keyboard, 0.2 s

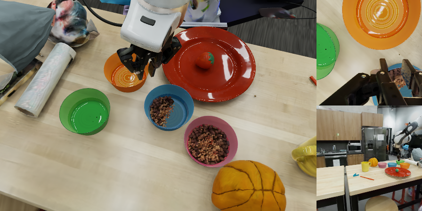R -28 438 307, -17 98 -1, 89 16 42, 26. Camera 540, 0 89 45, 100 0 0

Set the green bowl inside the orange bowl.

> a21 f1 s9 k2 j1
